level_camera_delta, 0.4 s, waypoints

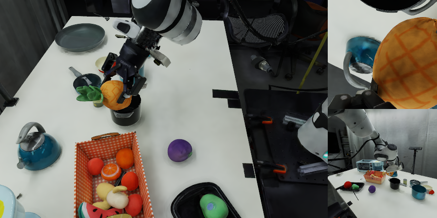R -153 478 500, -53 75 -40, 70 12 -70, 75. Camera 668, 0 74 68, 100 0 0

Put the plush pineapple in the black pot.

R508512568471507511460
